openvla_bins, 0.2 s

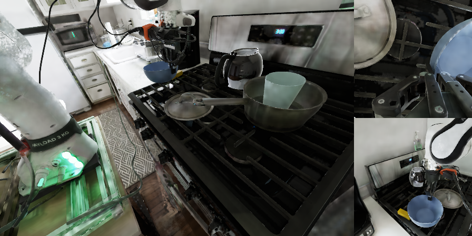R -19 -212 638, 3 72 69, -72 -46 52, 5. Camera 356, -13 -78 -62

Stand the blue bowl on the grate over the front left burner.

134 143 113 128 128 128 0
